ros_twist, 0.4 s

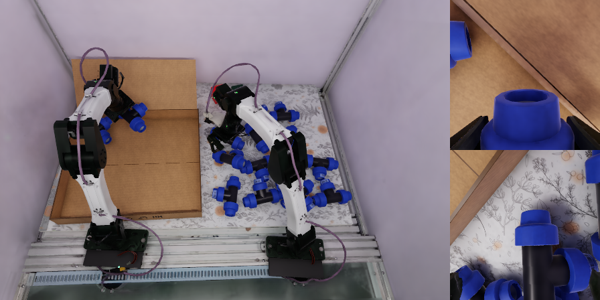R 344 -33 124, -10 18 -98, 77 -62 -19, 92. L 465 365 115, 37 7 -92, 74 -62 25, 56. Camera -182 3 989, 50 -5 -87, 3 -100 7

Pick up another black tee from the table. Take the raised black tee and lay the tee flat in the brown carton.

right_twist: {linear: {x: 0.000, y: 0.000, z: -0.018}, angular: {x: -0.07, y: -0.02, z: 0.10}}
right_gripper: {position: 0.093}
left_twist: {linear: {x: -0.010, y: 0.025, z: -0.011}, angular: {x: 0.06, y: 0.06, z: 0.00}}
left_gripper: {position: 0.040}
